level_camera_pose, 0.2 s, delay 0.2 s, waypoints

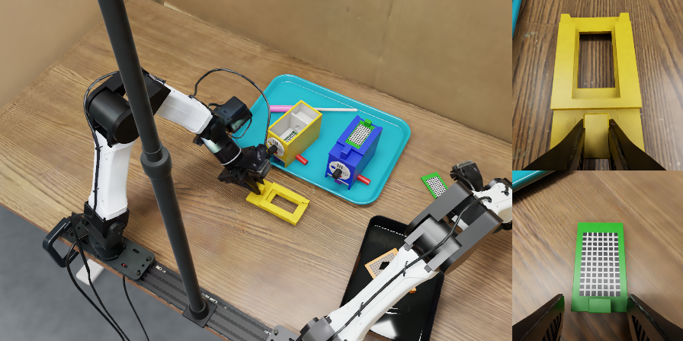R 451 1046 630, -27 71 65, 93 1 36, 44. L -2 1037 657, 60 71 -37, -51 -1 -86, 16. Camera 1067, -1 83 56, 100 1 0
R613761407473571565593501536044 L499759414560571463449499414016

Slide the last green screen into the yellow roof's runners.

R613762408473571565593501537043 L499760414560571463449498414000
